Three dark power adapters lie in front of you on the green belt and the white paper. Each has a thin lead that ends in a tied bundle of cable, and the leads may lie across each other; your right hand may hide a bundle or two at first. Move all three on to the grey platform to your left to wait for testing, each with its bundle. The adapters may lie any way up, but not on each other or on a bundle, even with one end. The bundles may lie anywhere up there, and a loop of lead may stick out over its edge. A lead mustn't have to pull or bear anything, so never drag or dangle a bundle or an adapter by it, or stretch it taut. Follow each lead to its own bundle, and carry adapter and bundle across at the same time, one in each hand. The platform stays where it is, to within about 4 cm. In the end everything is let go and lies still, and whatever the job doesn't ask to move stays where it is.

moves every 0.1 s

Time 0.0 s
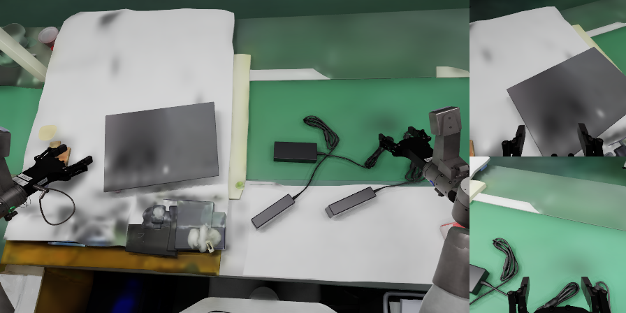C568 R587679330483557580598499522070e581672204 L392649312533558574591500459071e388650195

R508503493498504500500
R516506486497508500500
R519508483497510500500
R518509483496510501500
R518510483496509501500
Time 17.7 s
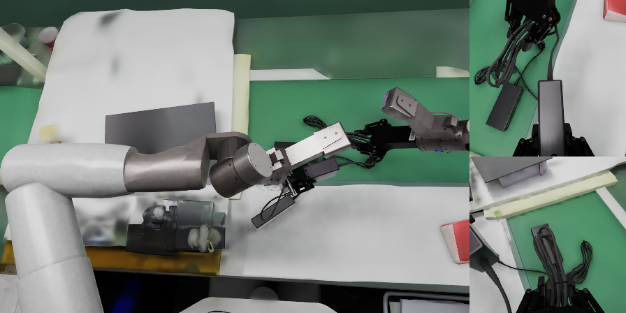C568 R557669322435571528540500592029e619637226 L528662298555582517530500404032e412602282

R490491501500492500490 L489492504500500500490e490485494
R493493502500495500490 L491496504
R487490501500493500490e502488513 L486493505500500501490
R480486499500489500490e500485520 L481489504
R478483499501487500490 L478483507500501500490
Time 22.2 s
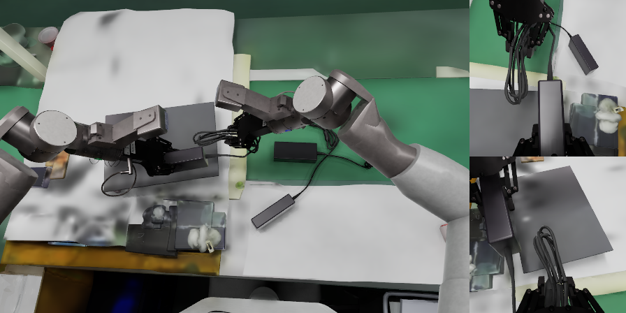C568 R480659323431571511516500599029e588632269 L452654306557582509514501401032e370598231

R488507501 L486508501
R487508500 L485508500
R488507501 L486508500
R488507501 L486508500499500499490
R488507500e493499504 L486508500
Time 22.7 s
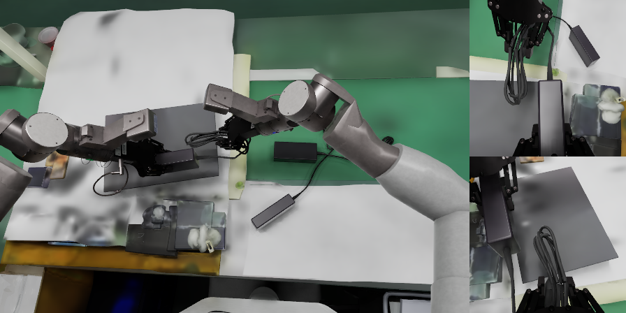C568 R474663324431571511516500599029e584634271 L446657307557582508513501401032e369600229

R487507500e492499504 L485508500
R489506501 L487508500
R488505501 L486508500499500500490
R488506501 L485508500
R487508500 L485509500
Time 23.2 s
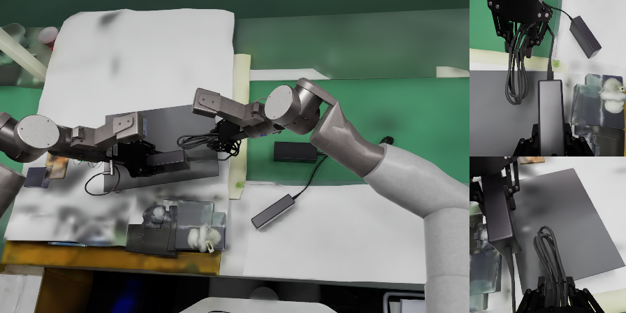C568 R468666324431571511516500599029e579634273 L440660307556582508512501401032e369601227

R488507500 L487509500
R488507500 L487508500499500499490
R488507501 L486509500
R487508500 L485510500
R488508500 L487509499
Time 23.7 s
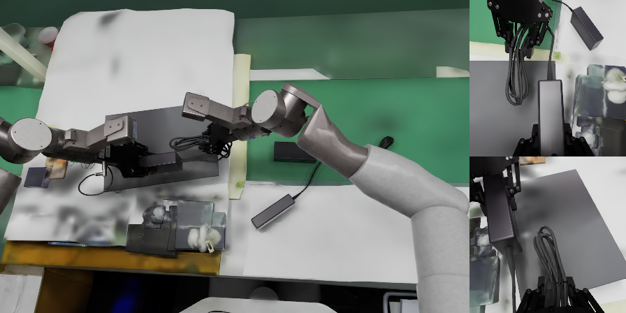C568 R462669324431571511516500599029e574636274 L434663308557582507511501401032e369603226

R488508500 L487508499
R488508501 L486509499499500500490
R487508500 L485510500
R489507500 L487509500
R489508500e493498502 L487509499
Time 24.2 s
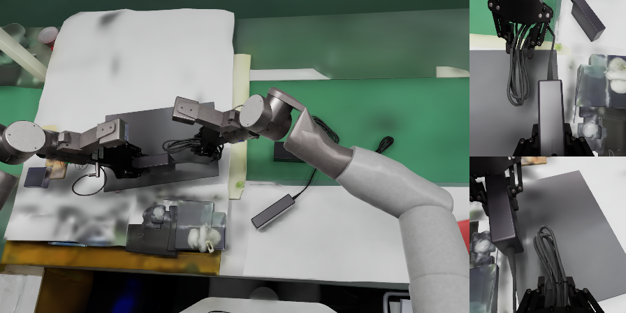C568 R456672324431571511516500599029e569637274 L428666309557582507510502400032e369603225

R488509501e492498502 L486510499499500499490
R488509501 L485511499
R489507500 L487510499
R489508500 L488510499
R489509500 L488511499
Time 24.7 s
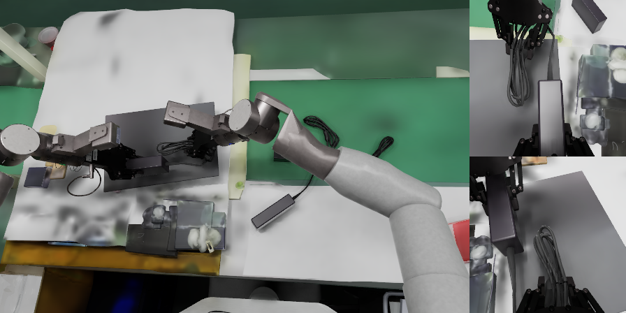C568 R450676324431571511516500599029e564637275 L422670309557582507509502400032e369604225

R488509500 L487512499
R489509500 L488511499
R491509500 L489510500
R492509500 L491510500
R493509500 L492509500
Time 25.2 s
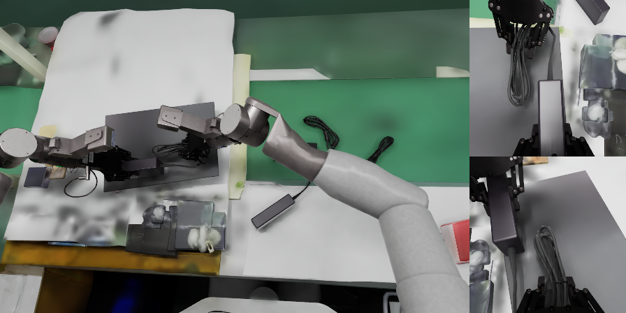C568 R445680324431571511516500599029e560638275 L418675310557582506509501400032e369604225

R493508500 L493508499
R494507500 L494508499
R495506500 L495507499
R496505500 L496506499
R498505501 L497506500
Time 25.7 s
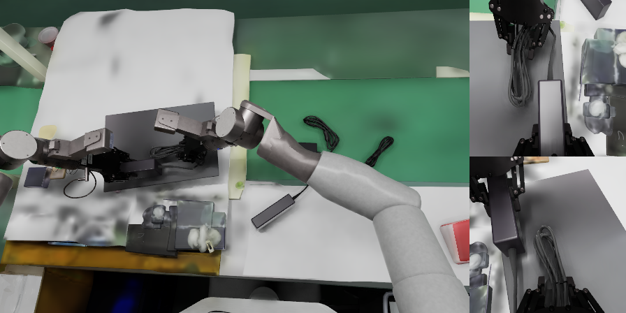C568 R443683324431571511516500599029e557639275 L416677310557582506509501400032e369604226

R498506501 L498507499
R499506500 L498507499
R499506500e501497502 L498506499
R499505500e501496502 L498506499
R501505502 L498506499
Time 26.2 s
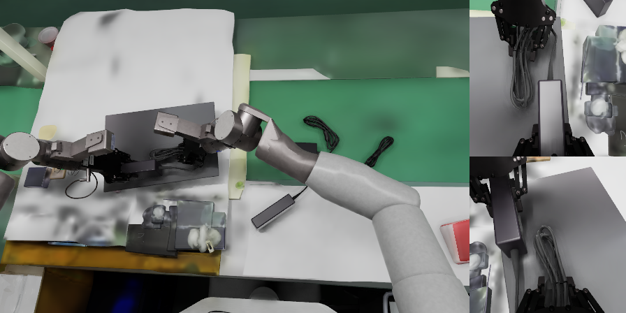C568 R442685324431571511516500599029e557638275 L415680310557582506509501400032e369603226

R501505503 L498506499
R500505502 L498506499
R500505501 L498506499
R499505500 L498506499
R499505501 L498506499
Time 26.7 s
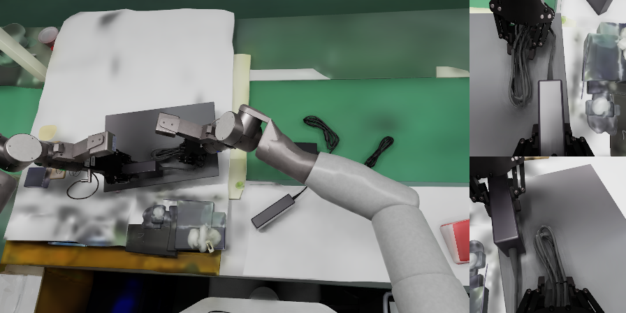C568 R442687324431571511516500599029e557639275 L415682310557582506509501400032e369603227

R499505500 L498506498
R499505500 L498505498
R499503500 L499504499
L499503499
L499502499
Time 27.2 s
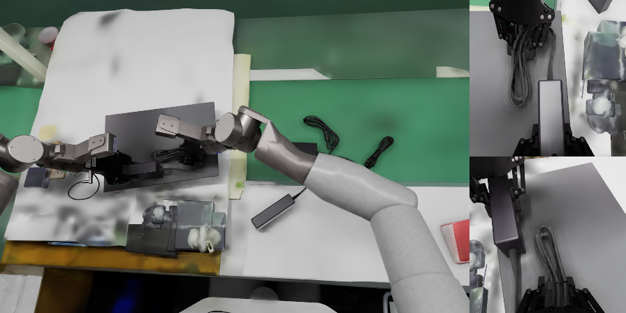C568 R442688324431571511516500599029e556639274 L414683310557582506510501400032e369603227

L499501499
L499501499
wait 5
R500500500500500500518 L500500500499500500515
R500500500500500500518 L500500500500500500515
R500500500500500500515 L500501500500500501513
hold
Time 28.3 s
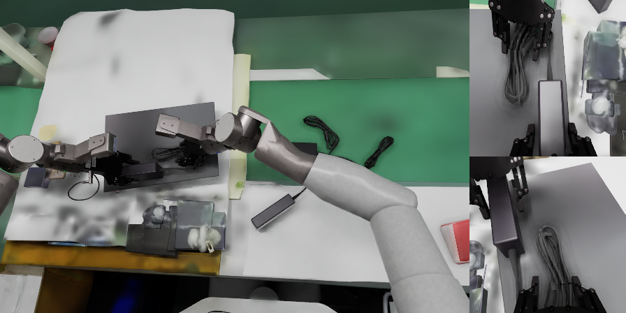C568 R441688324430571511516500599045e556639274 L414683310557582506510500401045e369603227

hold
hold
hold
R501490500 L500489500
R501479500 L500478500
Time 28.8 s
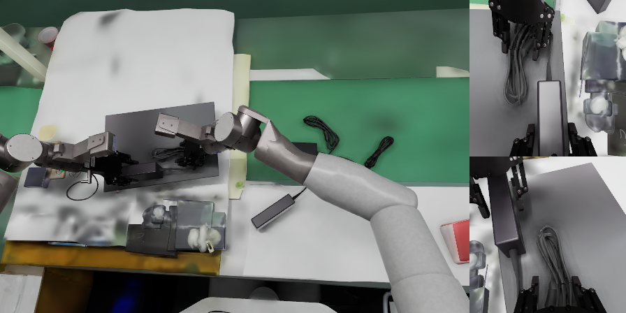C568 R441686324431571511516500599045e557638275 L414681309557582505510500401045e369603227

R501460501 L501461502
R502450502 L502451502
R514446502 L515447507502500499525
R527448502 L526450509502500499525
R540456503 L538457510501501500516
